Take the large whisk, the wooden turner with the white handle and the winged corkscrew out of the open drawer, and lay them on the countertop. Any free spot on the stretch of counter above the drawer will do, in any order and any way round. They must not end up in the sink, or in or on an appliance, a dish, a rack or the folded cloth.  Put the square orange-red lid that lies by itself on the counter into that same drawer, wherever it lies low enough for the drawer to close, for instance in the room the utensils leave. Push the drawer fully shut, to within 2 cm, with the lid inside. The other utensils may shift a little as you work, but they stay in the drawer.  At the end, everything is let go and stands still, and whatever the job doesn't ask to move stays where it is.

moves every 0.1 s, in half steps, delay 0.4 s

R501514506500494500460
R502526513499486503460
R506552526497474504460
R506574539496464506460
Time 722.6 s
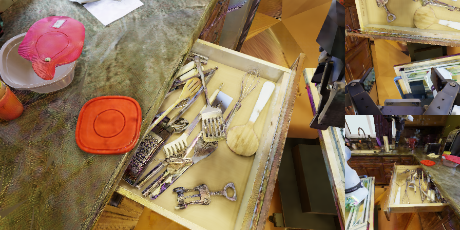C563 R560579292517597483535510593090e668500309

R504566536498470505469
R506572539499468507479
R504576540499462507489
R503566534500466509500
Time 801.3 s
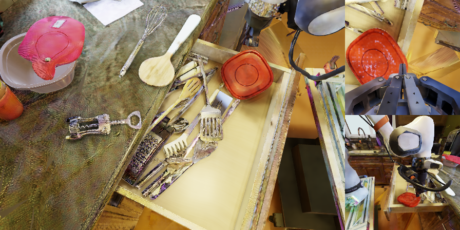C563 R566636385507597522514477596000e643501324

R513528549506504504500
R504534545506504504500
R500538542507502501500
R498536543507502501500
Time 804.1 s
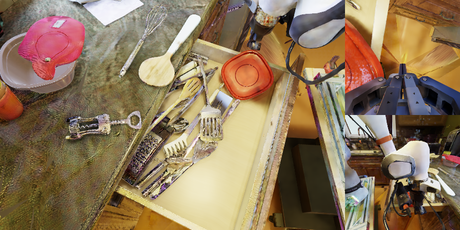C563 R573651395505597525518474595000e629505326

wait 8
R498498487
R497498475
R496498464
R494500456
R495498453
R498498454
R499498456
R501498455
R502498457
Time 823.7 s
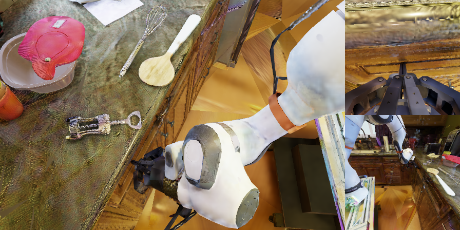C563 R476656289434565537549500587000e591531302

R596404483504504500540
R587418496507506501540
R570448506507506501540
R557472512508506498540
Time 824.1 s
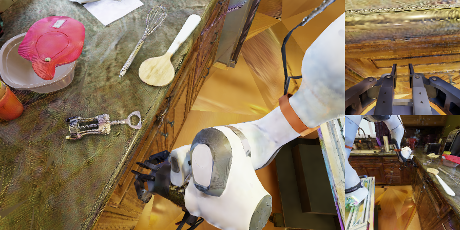C563 R481647282433566535548502588036e597525301

R546488513508504498532
R539494512506504499523
R535494512506504499513
R532492511506504499500
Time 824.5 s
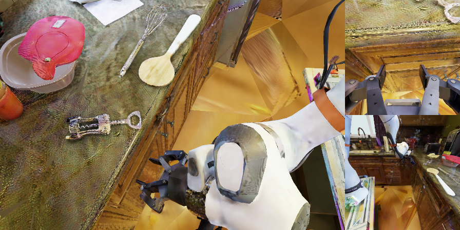C563 R486639280433565535548503588068e603519301

R528490507
R521490503
R513492500
R504496500
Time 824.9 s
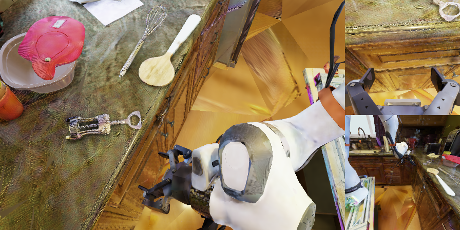C563 R489640282434565537549501587090e604518301

hold
R496502500
R496504500
R496504500
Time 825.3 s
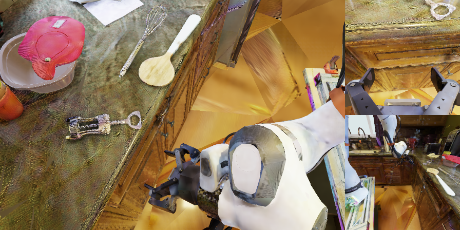C563 R492638282434565538550499587090e606516301

R496504500
R496504500
R496504500
R496504500
R496504500
R496504500
R496504500
R496504500
R496504500
R495502498
R495502498
R495500498
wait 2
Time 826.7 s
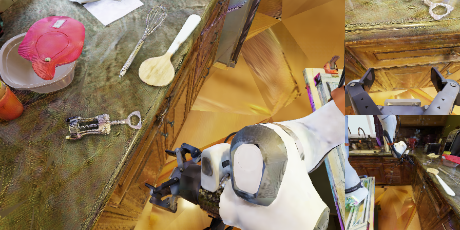C563 R492639282434565539550499587090e606516301

hold
hold
hold
hold
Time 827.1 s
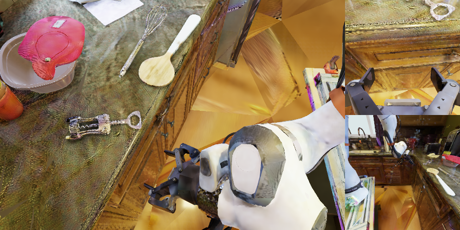C563 R491639282434565538550500587090e606517301

hold
hold
hold
hold
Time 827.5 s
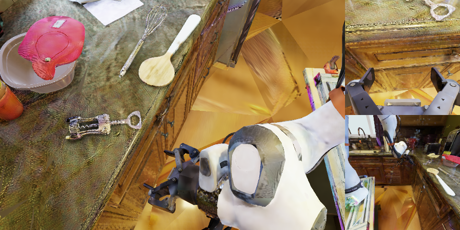C563 R491639282434565538550500587090e606517301

hold
hold
hold
hold
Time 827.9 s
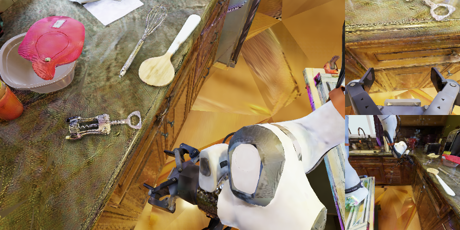C563 R491639282434565538550499587090e606517301

hold
hold
hold
hold
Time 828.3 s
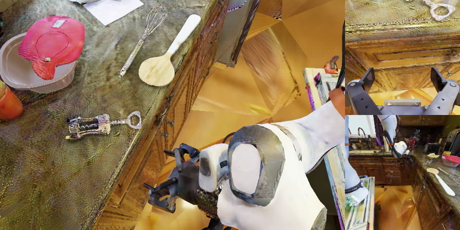C563 R491639282434565538550499587090e606517301

done
